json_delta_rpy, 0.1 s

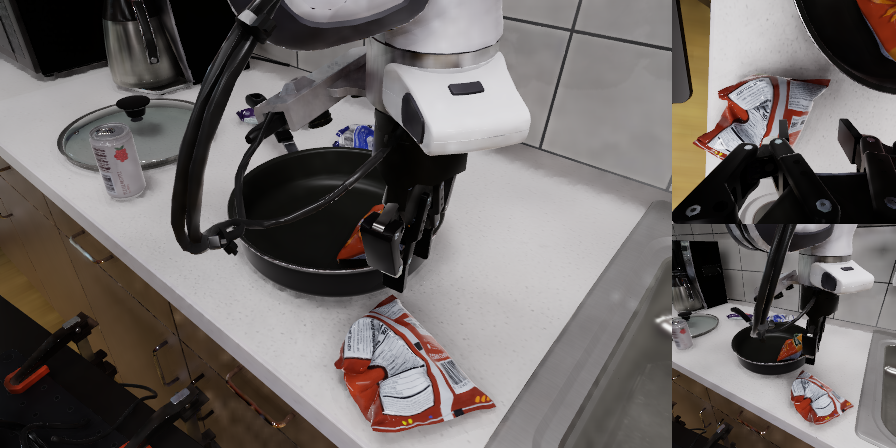R 367 -286 112, 5 3 -100, 100 1 5, 47. Camera 37 -425 423, 67 44 -60, 55 -83 0

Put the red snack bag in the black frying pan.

{"arm": {"position": {"x": -5.8, "y": -2.6, "z": 0.0}, "rotation": {"roll": 0.0, "pitch": 0.4, "yaw": -3.7}}}
